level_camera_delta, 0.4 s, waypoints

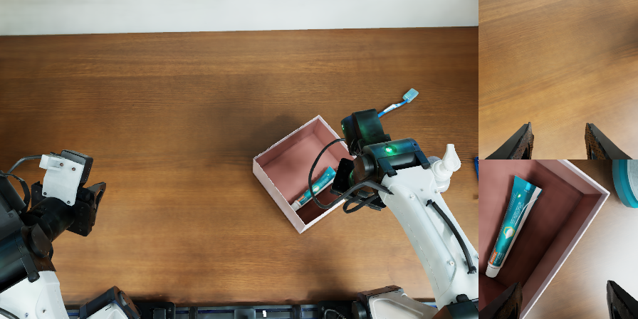R 229 782 246, 9 99 14, 93 -3 -37, 56. L -268 670 222, 23 68 70, 95 0 -31, 35. Camera 920, -1 93 37, 100 1 0

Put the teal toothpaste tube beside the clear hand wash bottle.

R440518533489547499499 L500500500500500500501
